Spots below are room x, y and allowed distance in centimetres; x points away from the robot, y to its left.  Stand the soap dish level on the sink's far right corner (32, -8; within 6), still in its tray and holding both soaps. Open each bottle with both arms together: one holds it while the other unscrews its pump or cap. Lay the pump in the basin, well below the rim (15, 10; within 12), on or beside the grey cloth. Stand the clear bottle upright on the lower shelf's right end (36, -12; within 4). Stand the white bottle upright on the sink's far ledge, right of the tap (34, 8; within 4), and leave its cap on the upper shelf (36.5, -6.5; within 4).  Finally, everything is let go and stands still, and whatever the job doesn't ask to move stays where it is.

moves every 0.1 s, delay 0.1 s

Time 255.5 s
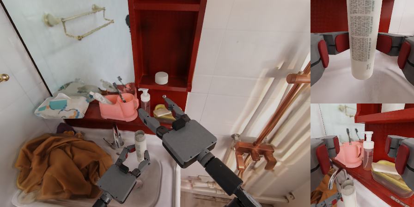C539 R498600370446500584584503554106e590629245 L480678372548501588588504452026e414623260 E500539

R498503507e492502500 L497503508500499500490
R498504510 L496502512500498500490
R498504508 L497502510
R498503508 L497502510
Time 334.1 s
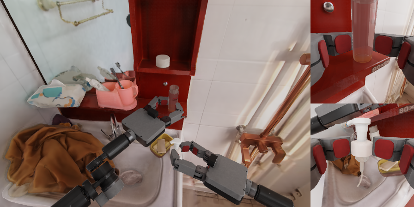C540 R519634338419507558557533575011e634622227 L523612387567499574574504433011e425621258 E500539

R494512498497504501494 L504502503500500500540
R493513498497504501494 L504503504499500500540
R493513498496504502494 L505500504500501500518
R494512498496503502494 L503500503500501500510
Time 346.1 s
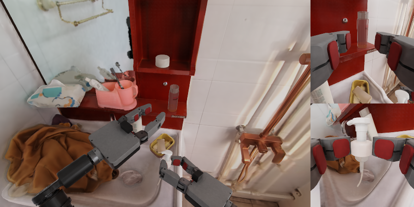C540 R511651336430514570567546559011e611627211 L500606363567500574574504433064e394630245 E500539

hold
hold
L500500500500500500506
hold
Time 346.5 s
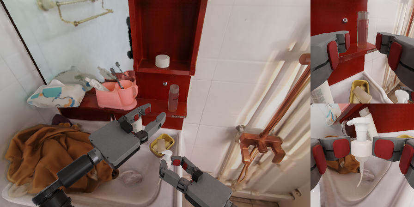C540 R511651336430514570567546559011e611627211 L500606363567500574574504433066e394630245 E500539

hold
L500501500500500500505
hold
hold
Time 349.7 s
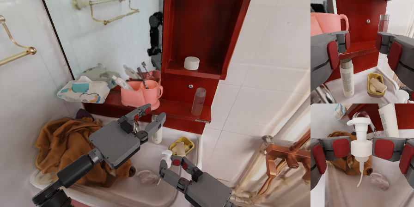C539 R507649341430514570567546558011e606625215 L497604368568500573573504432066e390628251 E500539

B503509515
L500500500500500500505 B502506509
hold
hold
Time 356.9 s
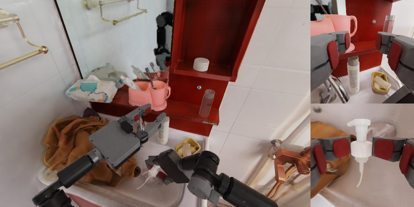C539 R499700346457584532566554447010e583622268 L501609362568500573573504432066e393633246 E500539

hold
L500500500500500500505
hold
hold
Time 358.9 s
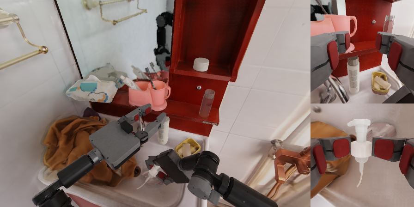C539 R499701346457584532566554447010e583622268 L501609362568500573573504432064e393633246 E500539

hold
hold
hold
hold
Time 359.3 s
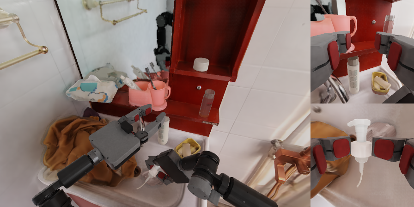C539 R499701346457584532566554447010e583622268 L501609362568500573573504432062e393633246 E500539

hold
hold
hold
L500500500500500500505
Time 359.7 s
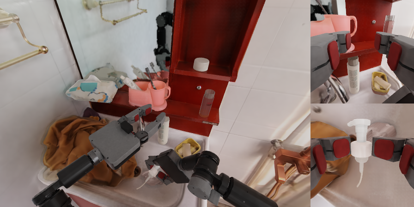C539 R499701346457584532566554447010e583622268 L501609362568500573573504432064e393633246 E500539

hold
hold
L500500500500500500506
hold
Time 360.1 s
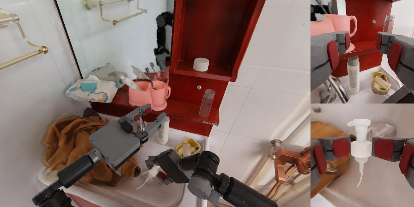C539 R499701346457584532566554447010e583622268 L501609362568500573573504432066e393633246 E500539

hold
L500500500500500500506
hold
hold
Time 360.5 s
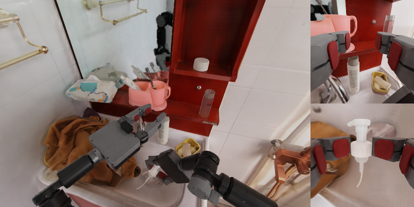C539 R499701346457584532566554447010e583622268 L501609362568500573573504432063e393633246 E500539

L500500500500500500505
hold
hold
hold
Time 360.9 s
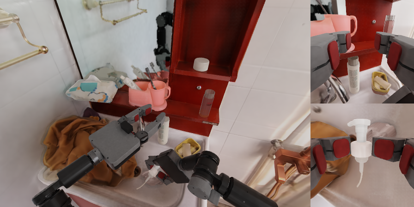C539 R499701346457584532566554447010e583622268 L501609362568500573573504432062e393633246 E500539

hold
hold
hold
L500501500500500500506
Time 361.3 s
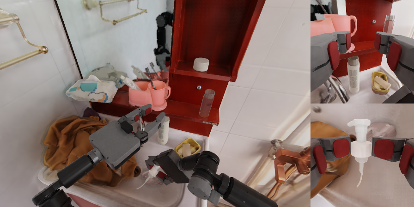C539 R499701346457584532566554447010e583622268 L501609362568500573573504432064e393633246 E500539

hold
hold
L500500500500500500505
hold
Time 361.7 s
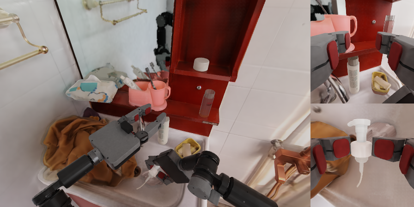C539 R499701346457584532566554447010e583622268 L501609362568500573573504432067e393633246 E500539

hold
hold
hold
hold
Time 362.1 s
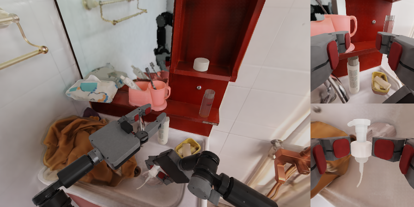C539 R499701346457584532566554447010e583622268 L501609362568500573573504432064e393633246 E500539

hold
hold
hold
hold
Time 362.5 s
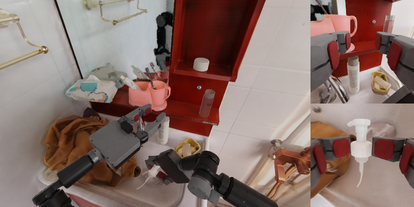C539 R499701346457584532566554447010e583622268 L501609362568500573573504432062e393633246 E500539

L500500500500500500506
hold
hold
L500500500500500500506
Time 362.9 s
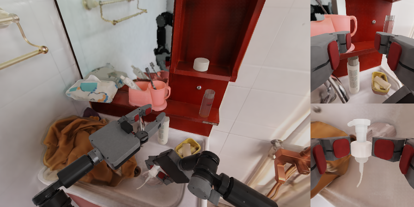C539 R499701346457584532566554447010e583622268 L501609362568500573573504432064e393633246 E500539

hold
hold
hold
hold
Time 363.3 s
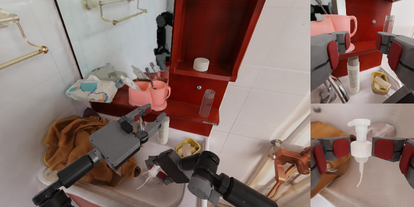C539 R499701346457584532566554447010e583622268 L501609362568500573573504432066e393633246 E500539

hold
hold
hold
hold
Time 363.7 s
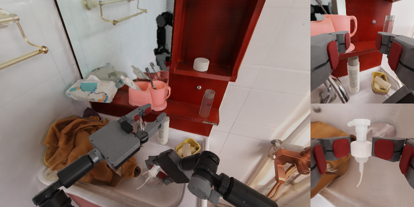C539 R499701346457584532566554447010e583622268 L501609362568500573573504432065e393633246 E500539

hold
L500500500500500500505
hold
hold
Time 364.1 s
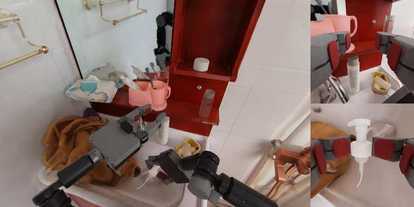C539 R499701346457584532566554447010e583622268 L501609362568500573573504432062e393633246 E500539

L500500500500500500506
hold
hold
L500500500500500500505
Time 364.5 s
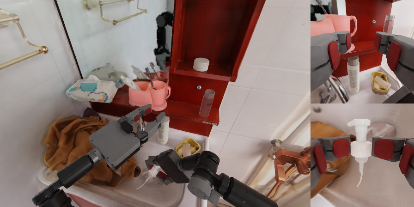C539 R499701346457584532566554447010e583622268 L501609362568500573573504432063e393633246 E500539

hold
hold
hold
hold
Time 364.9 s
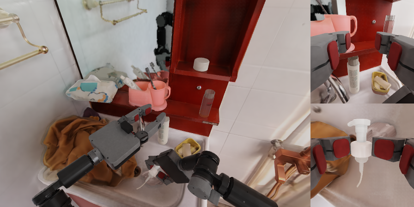C539 R499701346457584532566554447009e583622268 L501609362568500573573504432065e393633246 E500539

hold
hold
L500501500500500500505
hold
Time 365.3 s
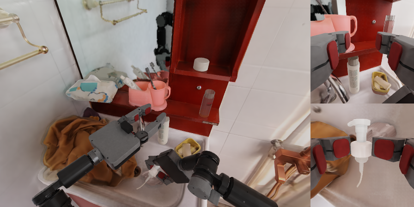C539 R499701346457584532566554447009e583622268 L501609362568500573573504432065e393633246 E500539

hold
L500500500500500500506
hold
hold
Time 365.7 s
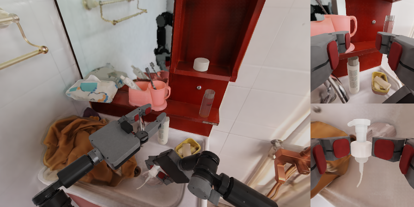C539 R499701346457584532566554447009e583622268 L501609362568500573573504432063e393633246 E500539

hold
hold
hold
hold
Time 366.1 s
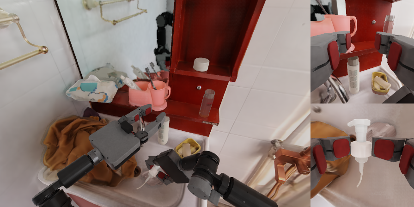C539 R499701346457584532566554447009e583622268 L501609362568500573573504432061e393633246 E500539

L500500500500500500505
hold
hold
L500501500500500500506
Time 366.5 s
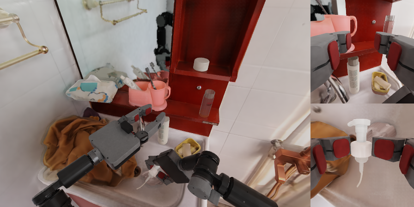C539 R499701346457584532566554447009e583622268 L501609362568500573573504432063e393633246 E500539

hold
R499505501
R499510501499501500496
R499513501
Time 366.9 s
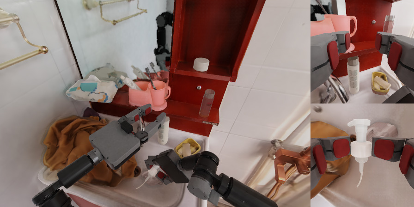C539 R498702346457584532566554447009e583622268 L501609362568500573573504432066e393633246 E500539

R498514501
R499510500
R499510501
R498513502
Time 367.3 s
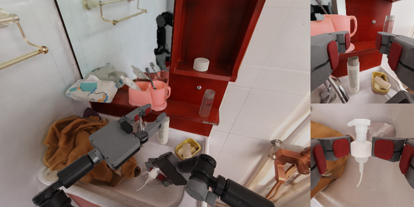C539 R498707346458585532566553446009e582622268 L501609362568500573573504432064e393633246 E500539

R499509501
R500508500 L500500500500500500505
R500510500
R501509500
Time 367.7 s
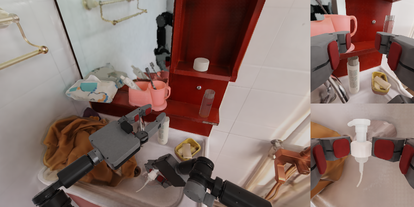C539 R498711346458585532566553446009e582622268 L501609362568500573573504432062e393633246 E500539

R500507500 L500500500500500500506
R500504500500501499540
R500501500500501499540
R500499499500500500540 L500500500500500500505
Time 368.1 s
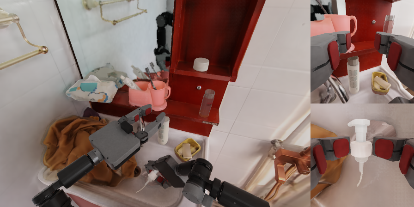C539 R498713347458585532566553446031e581622268 L501609362568500573573504432063e393633246 E500539

R500498499500500500515
R501498499500500500507
R502497499
R503496498
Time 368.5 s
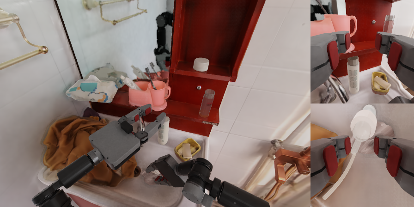C539 R498712347458585532565553446061e581622268 L501609362568500573573504432066e393633246 E500539

R503494498
R504491497
R505488496500500500506 L500500500500500500505
R506488495
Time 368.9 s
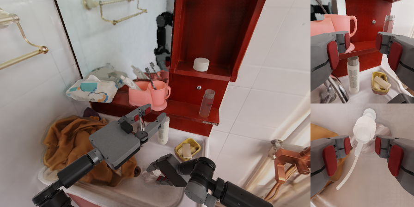C539 R499709346459585532565553446062e583623267 L501609362568500573573504432066e393633246 E500539

R505488495
R505488496500500500505 L500500500500500500505
R505488496500500500540
R504487497500500500540
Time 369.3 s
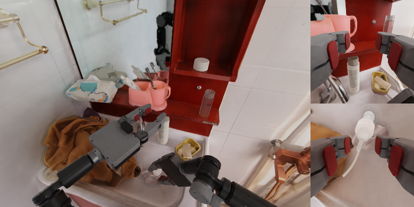C539 R502704344459585532565553446074e585624266 L501609362568500573573504432064e393633246 E500539

R504487497500500500521
R503489497500500500506
R504489497e497503494
R504488497e496503494
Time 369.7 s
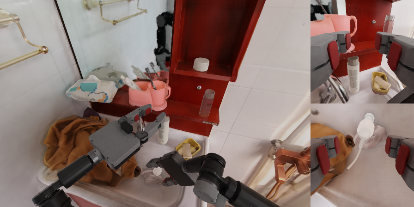C539 R504699342459585532566552446106e586625266 L501609362568500573573504432062e393633246 E500539

R503486497 L500500500500500500505
R503489498
R503489498
R503488497 L500500500500500500506
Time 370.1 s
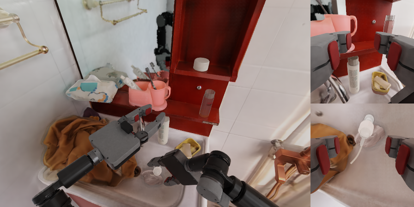C539 R505694341459585532566552446106e585625264 L501609362568500573573504432062e393633246 E500539

R503487497
R503489498
R504489498
R504488497
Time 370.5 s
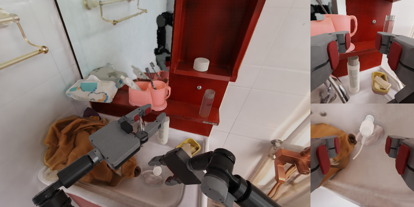C539 R506690340459585532566552446106e585625265 L501609362568500573573504432066e393633246 E500539

R504486497e496501497
R503489497e496501497
R501495499
hold
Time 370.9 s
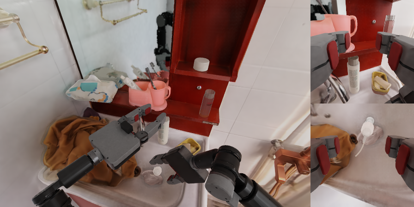C539 R508685339459585532566552446106e585625264 L501609362568500573573504432065e393633246 E500539

hold
L500500500500500500505
hold
hold
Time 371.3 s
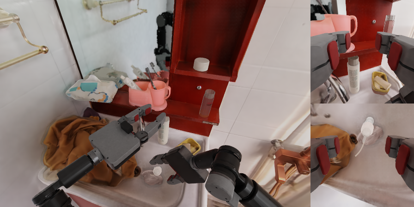C539 R508685339459585532566552446106e585625264 L501609362568500573573504432062e393633246 E500539

L500501500500500500505
hold
hold
hold
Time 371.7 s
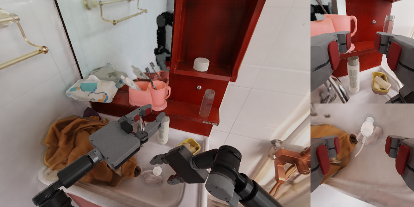C539 R508685339459585532566552446106e585625264 L501609362568500573573504432062e393633246 E500539

hold
hold
hold
L500500500500500500505
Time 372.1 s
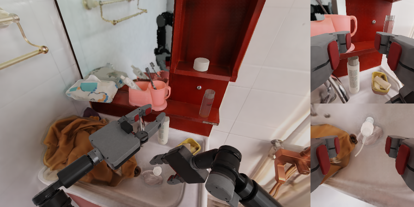C539 R508685339459585532566552446106e585625264 L501609362568500573573504432064e393633246 E500539

hold
hold
L500500500500500500507
hold
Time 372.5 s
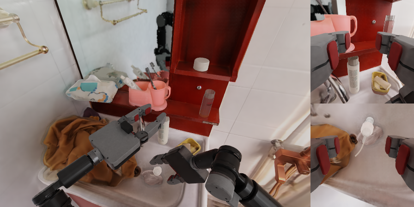C539 R508685339459585532566552446106e585625264 L501609362568500573573504432066e393633246 E500539

hold
L500500500500500500505
hold
hold
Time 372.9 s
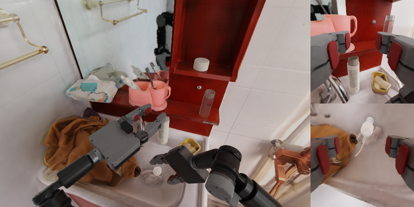C539 R508685339459585532566552446106e585625264 L501609362568500573573504432063e393633246 E500539

hold
hold
hold
hold
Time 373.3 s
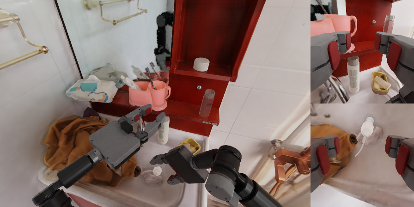C539 R508685339459585532566552446106e585625264 L501609362568500573573504432062e393633246 E500539

hold
hold
hold
L500500500500500500506
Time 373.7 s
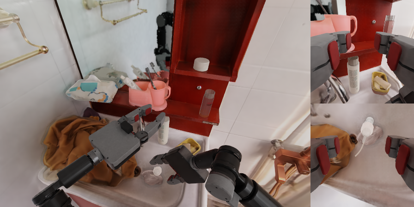C539 R508685339459585532566552446106e585625264 L501609362568500573573504432063e393633246 E500539

hold
hold
L500500500500500500505
hold
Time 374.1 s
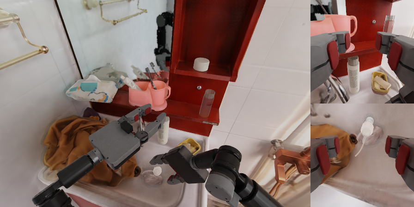C539 R508685339459585532566552446106e585625264 L501609362568500573573504432066e393633246 E500539

hold
hold
hold
hold
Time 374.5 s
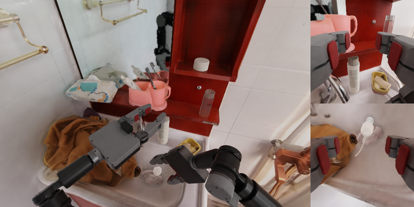C539 R508685339459585532566552446106e585625264 L501609362568500573573504432064e393633246 E500539

hold
L500500500500500500506
hold
hold
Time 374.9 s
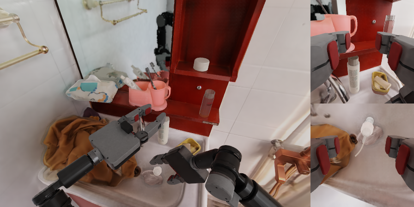C539 R508685339459585532566552446106e585625264 L501609362568500573573504432062e393633246 E500539

L500500500500500500506
hold
hold
hold
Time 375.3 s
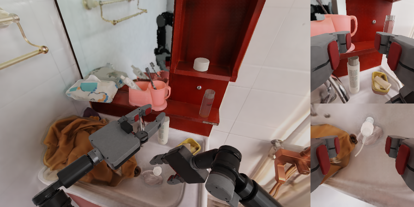C539 R508685339459585532566552446106e585625264 L501609362568500573573504432063e393633246 E500539

hold
hold
hold
hold
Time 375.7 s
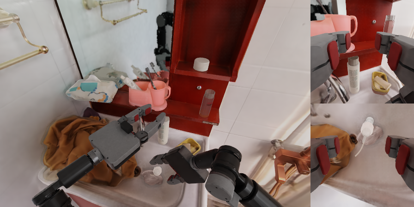C539 R508685339459585532566552446106e585625264 L501609362568500573573504432065e393633246 E500539

hold
hold
L500501500500500500506
hold
